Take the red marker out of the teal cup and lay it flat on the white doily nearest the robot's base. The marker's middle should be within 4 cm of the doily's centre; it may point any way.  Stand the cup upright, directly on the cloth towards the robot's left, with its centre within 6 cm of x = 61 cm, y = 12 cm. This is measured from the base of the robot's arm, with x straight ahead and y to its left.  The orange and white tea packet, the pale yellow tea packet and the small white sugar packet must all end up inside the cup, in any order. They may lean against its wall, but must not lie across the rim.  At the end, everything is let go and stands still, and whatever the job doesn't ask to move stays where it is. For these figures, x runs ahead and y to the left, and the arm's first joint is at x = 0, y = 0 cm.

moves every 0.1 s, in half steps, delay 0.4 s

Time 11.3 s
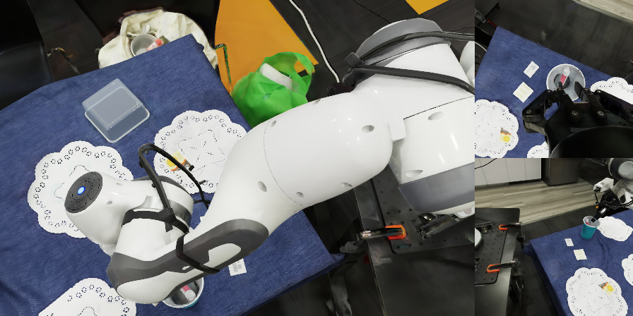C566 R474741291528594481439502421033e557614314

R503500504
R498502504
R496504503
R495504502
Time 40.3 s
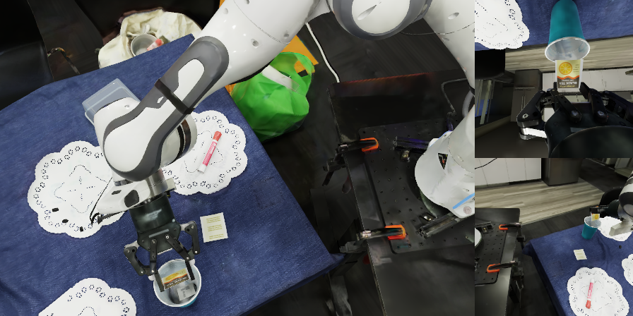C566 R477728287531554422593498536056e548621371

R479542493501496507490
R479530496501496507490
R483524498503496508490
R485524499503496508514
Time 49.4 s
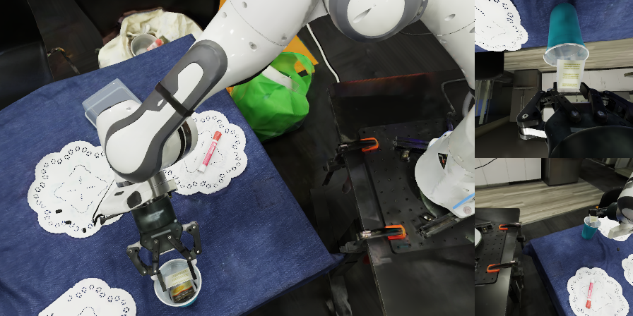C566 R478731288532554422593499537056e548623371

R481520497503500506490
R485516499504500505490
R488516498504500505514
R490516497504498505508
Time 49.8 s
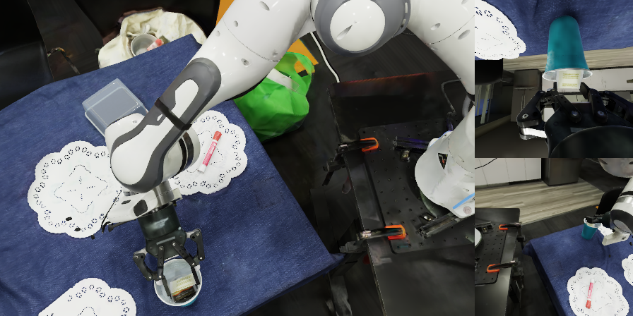C566 R478740287532552421593498536056e545630371

R491514495504500505508
R493510496
R496506498
hold
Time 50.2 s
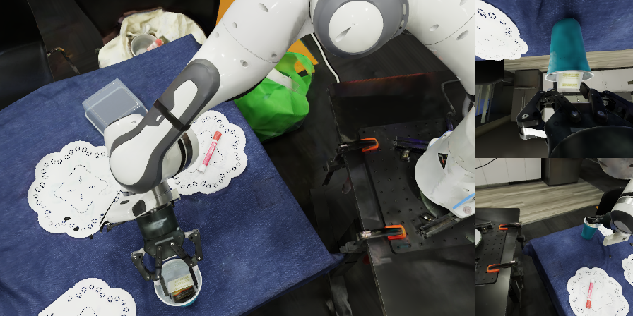C566 R477741287531553421593499536059e545630370

hold
hold
hold
hold
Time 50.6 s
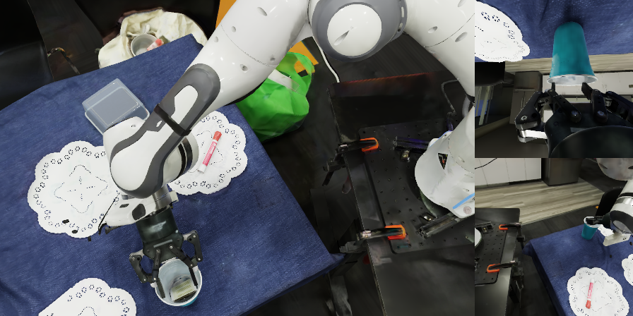C566 R476743287530555422593500536064e544631370

hold
R503454504501500498482
R503412508502502496482
R513418561516506495484
R533436614530510491494
R553476658545516487500
R564508680555522486500
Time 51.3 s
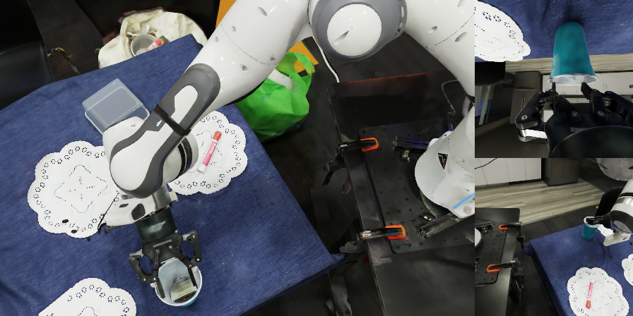C566 R476743286530555422593501536062e544631370

R567530684564530486500
R564538675569536489500
R563542668572540492500
R563542666573542495500
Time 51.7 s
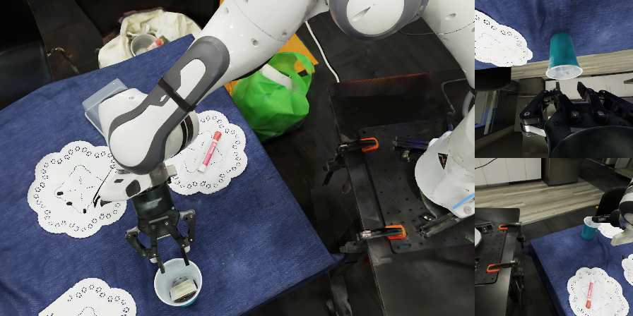C566 R475735300526564428595495530045e549620372

R559542664572546497500
R557540663570548500500
R556542662565548505500
R555544659559546508500
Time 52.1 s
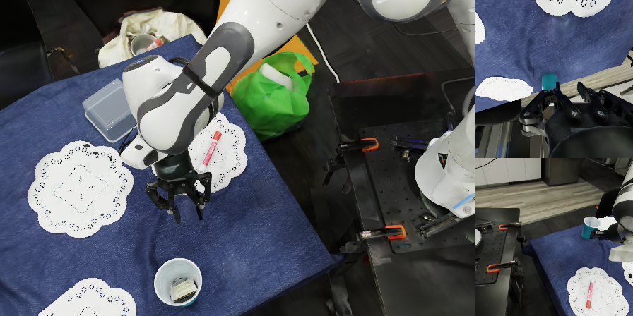C566 R480744328519583447598484509045e556609371

R553544649550540508500
R550544641543536509500
R541538612532528508500
R532534586524522506500
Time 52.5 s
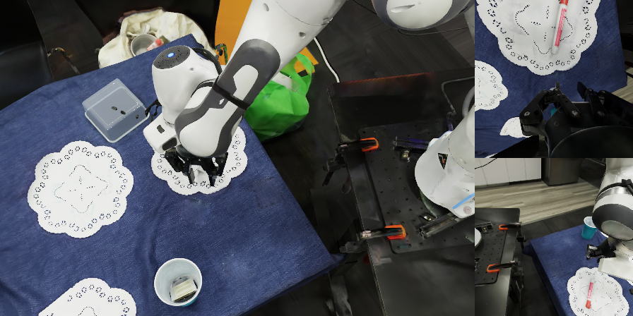C566 R485752350510596472598485484045e558603366

R522524550514514503500
R513512523508508502500
R510504507504506500500
R508498502
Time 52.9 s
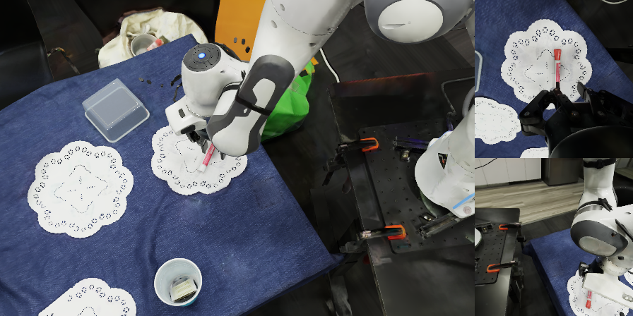C566 R491760374501600496593497463045e557603362

R510498503
R509498505
R510498503
R508498502
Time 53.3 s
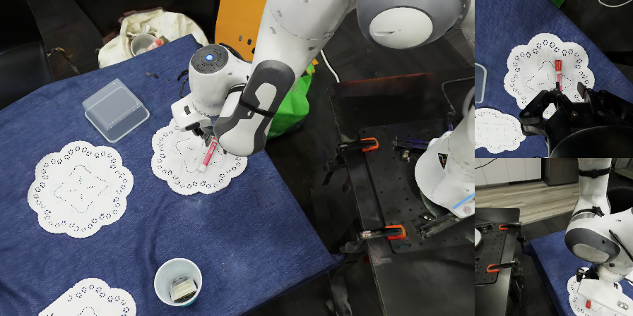C566 R492762378500600499592500460045e556604362

R506498501
R503496499
R503496499
R500494500
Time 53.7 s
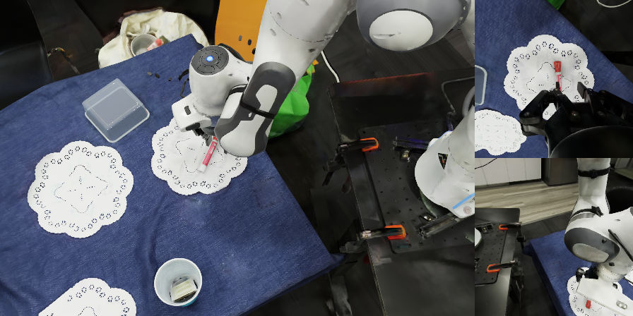C566 R492763378500600500591500459045e556604361

R500494500
R500496500
hold
hold
hold
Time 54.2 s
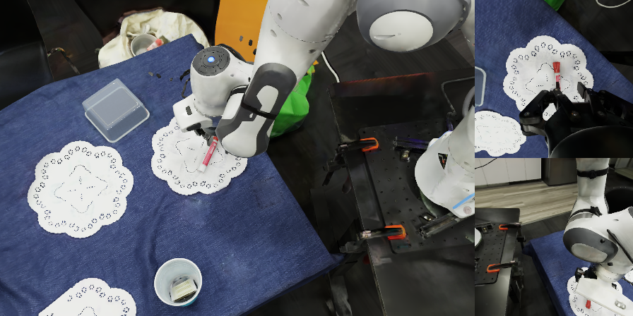C566 R493763378500600501591500458045e556604361

hold
R484492496498492499500
R469486495498486499500
R463494494498484499500
R462506491498484499500
R473512491496486498500
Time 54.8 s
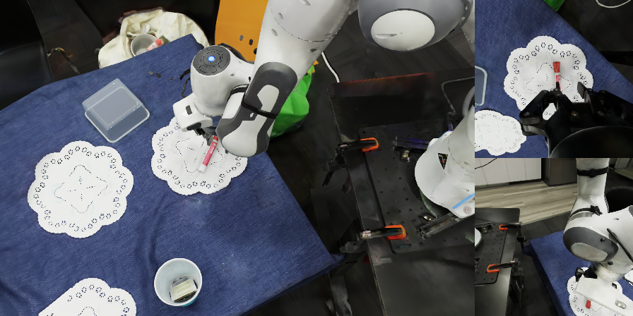C566 R493762378500600501591500458045e556604361

R481516493497490496500
R488518494497492496500
R491518495497494496500
R490516497497494496500
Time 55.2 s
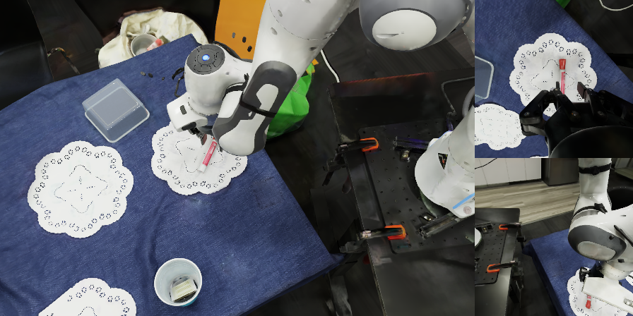C566 R489760378499600502593502463045e556604360

R490516497497494496500
R490514497496496498500
R492510498
R496506498
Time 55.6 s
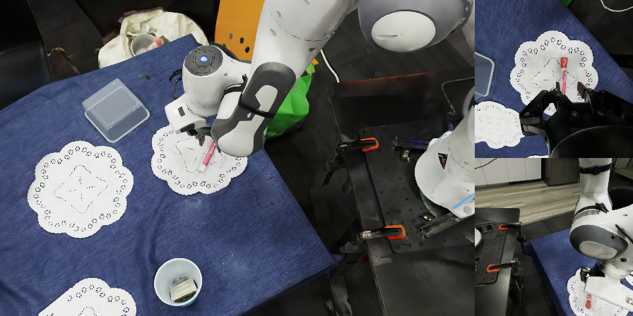C566 R488760378499600502593502464045e556604360

hold
hold
R502496501
R503496499
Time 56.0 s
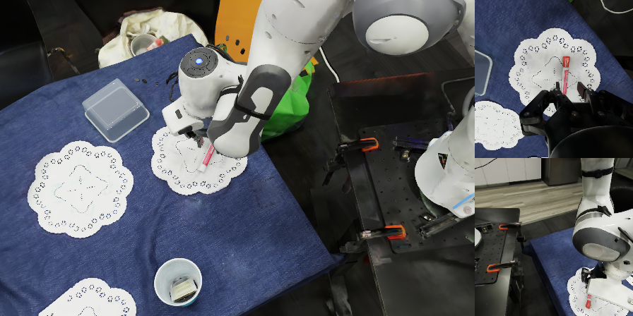C566 R487762377500600501594500467045e555606361

R501496498
R502496496
R501496498
R503496499
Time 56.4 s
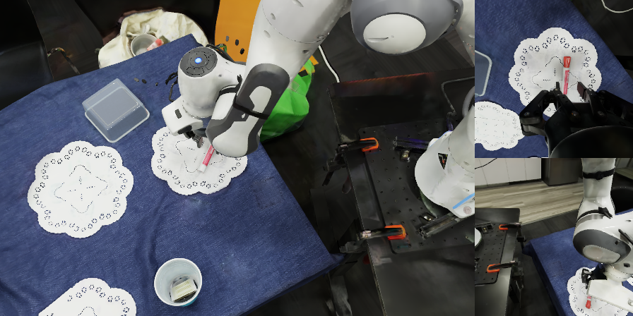C566 R487763378500600500594500467045e555606361

R502496501
R502496501
R502522501500502500500
R499548502500504500500
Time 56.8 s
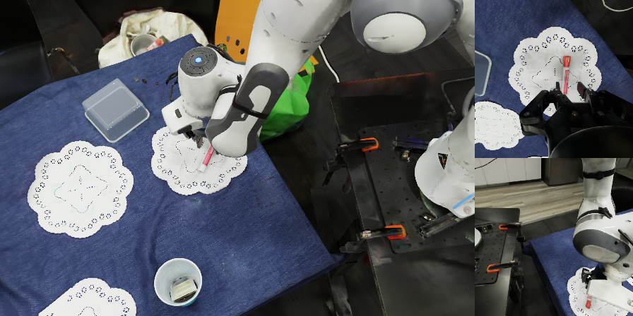C566 R487763377500600500594500466045e554607361

R499562502
R495572502
R489558503
R485540503
R485524503
R483514502
R485512503
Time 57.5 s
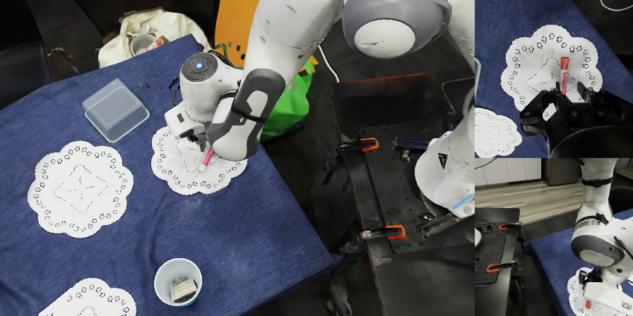C566 R489768377502600499594498466045e552609362

R487512502
R492514503501502503460
R495512502502502501460
R496508500502502501460
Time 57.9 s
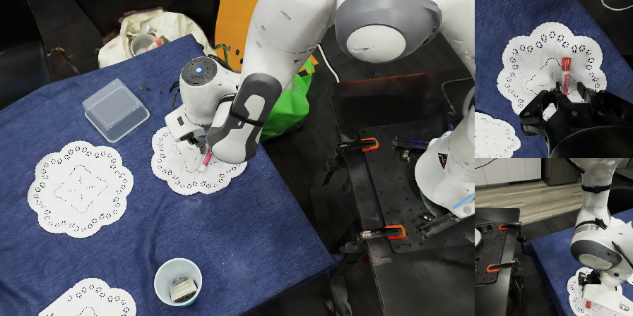C566 R488771377502600500594498466045e551612362

R497502501502502501467
R501500498500502500476
R504500497501502498482
R504500497501502498483
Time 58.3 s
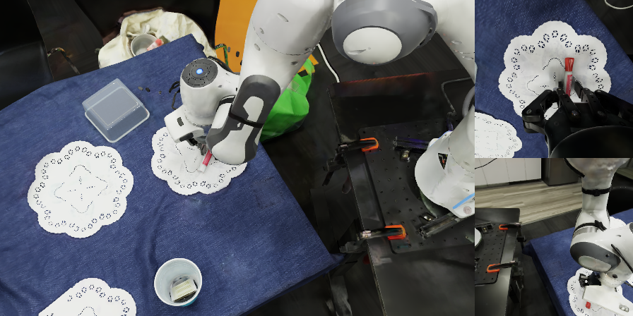C566 R487772377500600500594500466034e550613363

R504500497501500498483
R504500497
R504500497
hold
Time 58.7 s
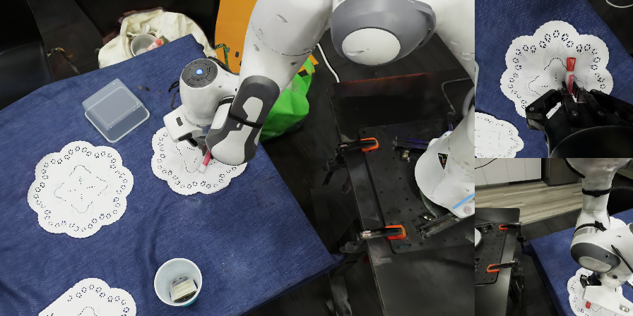C566 R486772378500600500594500465018e550614363

hold
R497476505
R491452513
R483460520
R477472526
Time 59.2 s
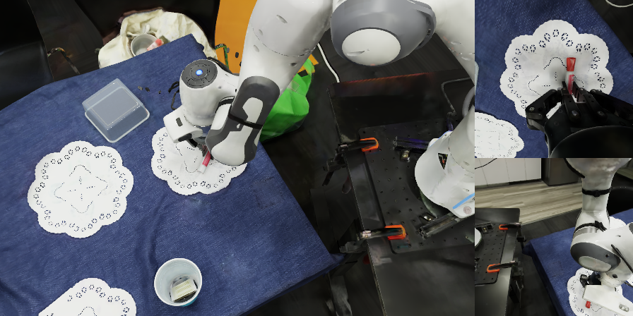C566 R486772377500600500593500464018e550614362

R484482523
R491488518
R497492514
R498494512
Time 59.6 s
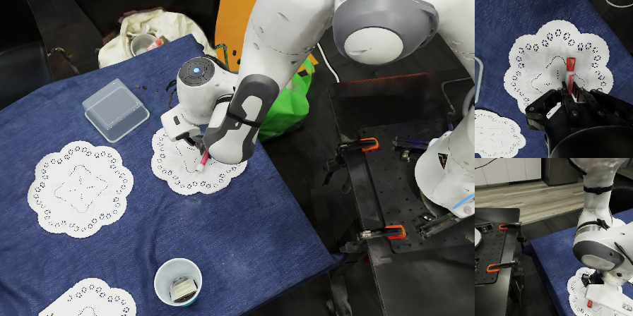C566 R485770378500600500593500464018e550613362

R500494513
R498494512
R498494512
R498494508
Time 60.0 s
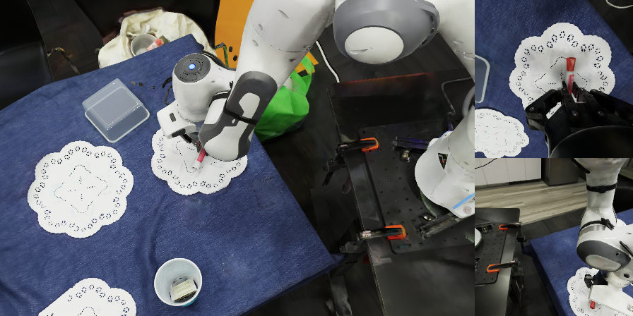C566 R483769379500600500593500464018e551613362

R500496504
hold
hold
hold
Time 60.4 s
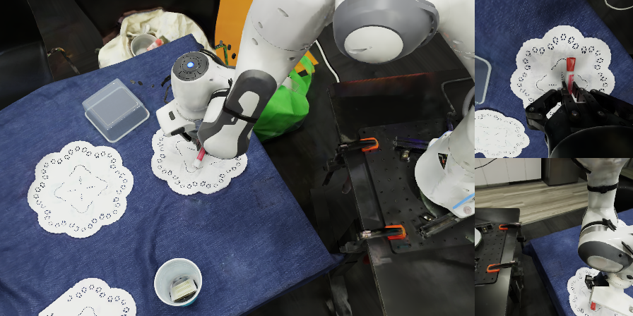C566 R483769380500600501594500465018e551613363

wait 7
R501506498
R501514498
R502518501
R502522501
R502520501
R499518502
R496516503499500502519
R495514502499500502519
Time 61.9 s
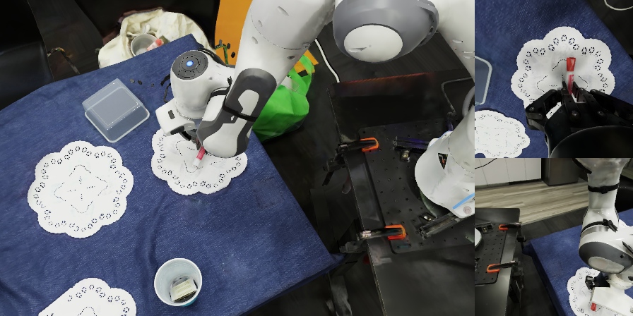C566 R483769380501600500594500465018e551613363

R495514502499500502519
R495514502499500502511
R494512503
R494510503
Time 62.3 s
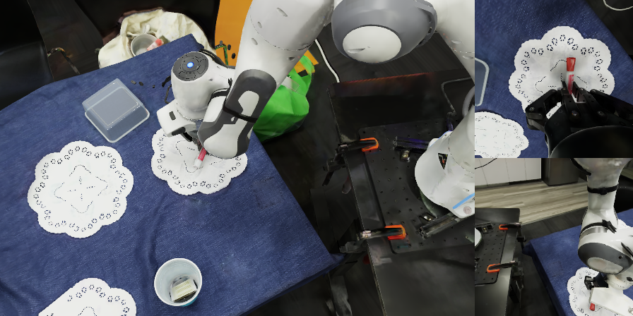C566 R484770380501600500594499465018e550613363

R492506503
R495502502
R496500500
hold
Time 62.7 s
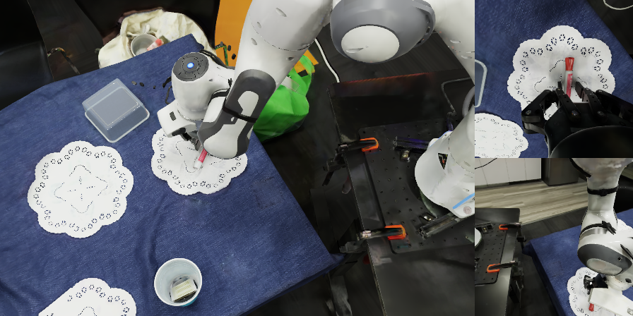C566 R484771380501600500593499464037e550614363

hold
hold
R502462501
R503424499
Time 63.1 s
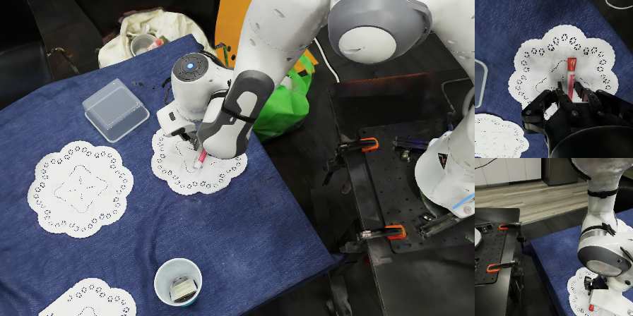C566 R483771380501600500594499465037e550614364

R503382499500500500540
R513350498501500498540
R525362495500500496540
R532388494499500493540
R538430493499500493532
R537464494499500493524
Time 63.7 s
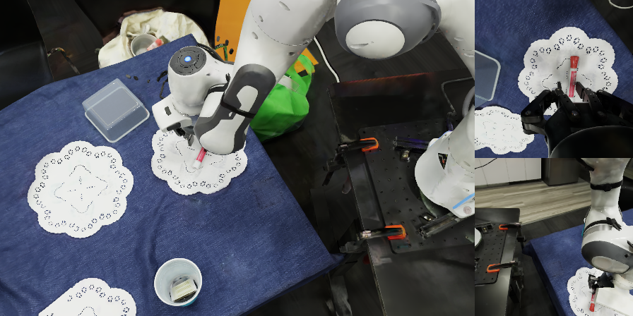C566 R480764381498600500594502465043e552611363

R534484495501500494515
R530492495501500494506
R524492497
R522488498
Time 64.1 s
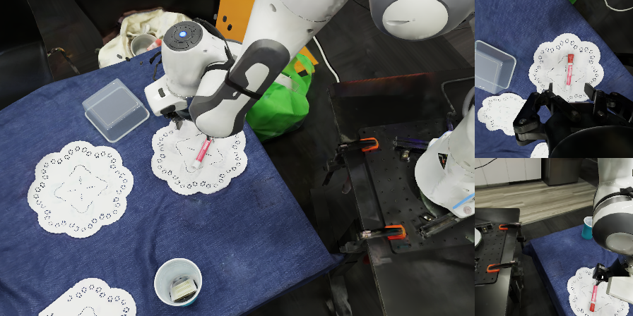C566 R479749381497600500594503465078e559601362

R519488499
R513488500
R509490500
R504496502
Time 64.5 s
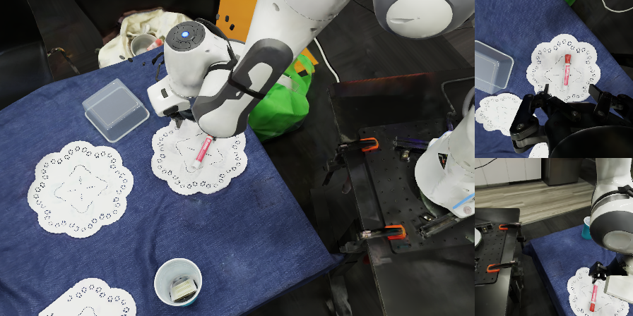C566 R481749380498600500594501465089e560600362

hold
hold
R498504499
R496504498
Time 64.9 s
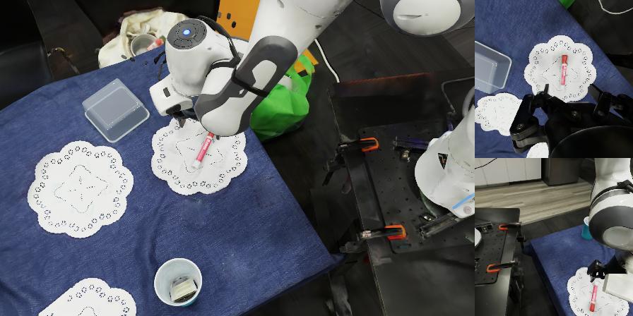C566 R483747380500600500594500466089e561598362

R496504498
R496504498
R497504501
R497504501
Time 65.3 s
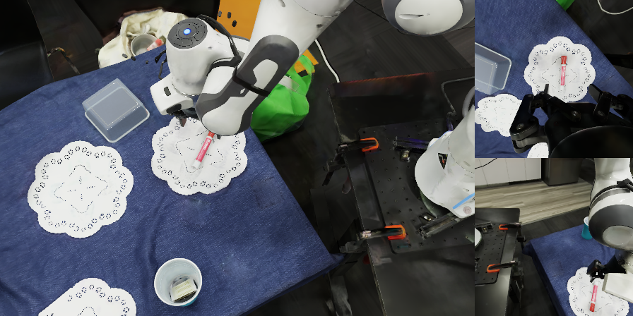C566 R483747380500600500594500465089e562598361

R496504503
R497504501
R497504501
R497504501
R497502501
R495502502
R495500502
R495500502
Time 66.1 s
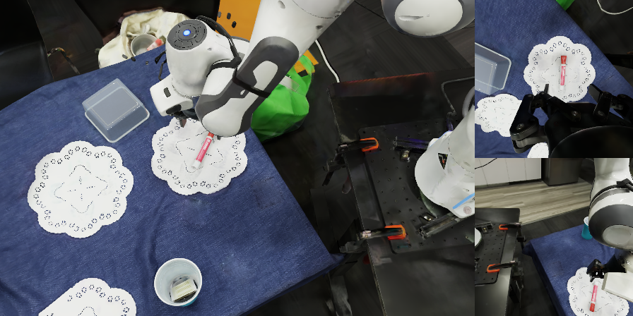C566 R484747380500600500594500465089e562598361

hold
hold
hold
hold
hold
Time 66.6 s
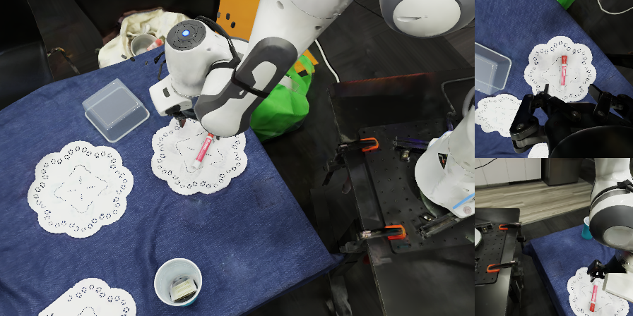C566 R483748380500600500594500465089e561598361

done
